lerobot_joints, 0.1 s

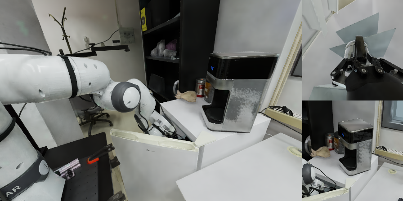R joints 29 98 -7 -51 -68 156 119, 672 247 -269, 54 -25 -81, 42 91 0, 51. Camera 249 -297 416, 33 84 -42, 92 -40 -7
{"j1.pos": 28.6, "j2.pos": 98.3, "j3.pos": -7.5, "j4.pos": -51.0, "j5.pos": -67.7, "j6.pos": 155.8, "j7.pos": 118.8, "grip.pos": 58}

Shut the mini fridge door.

{"j1.pos": 34.7, "j2.pos": 88.5, "j3.pos": -10.9, "j4.pos": -66.4, "j5.pos": -72.1, "j6.pos": 157.0, "j7.pos": 129.9, "grip.pos": 58}
